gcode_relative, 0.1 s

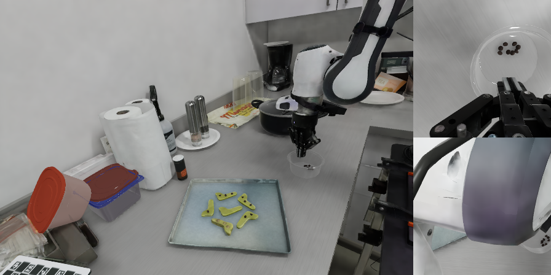R 425 -58 68, 1 1 -100, -85 53 0, 6. Camera 251 594 488, 60 -66 -45, -77 -62 -13

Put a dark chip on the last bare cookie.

G91 G1 X4.8 Y14.0 Z1.1 A-0.1 B-0.1 C0.4 S0.0
